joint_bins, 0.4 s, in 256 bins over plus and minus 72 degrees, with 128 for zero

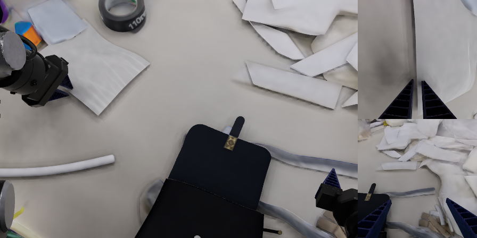R joints -10 -8 -6 -138 -15 88 -92, 432 -212 222, 78 14 -61, 17 -99 -2, 103. L joints -26 22 35 -74 24 85 42, 417 422 21, 34 -7 -94, 92 -20 35, 16. Camera 149 -8 879, 34 17 -92, 45 -89 0

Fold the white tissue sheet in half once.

128 128 128 128 128 128 128 255 128 128 128 127 127 128 127 0
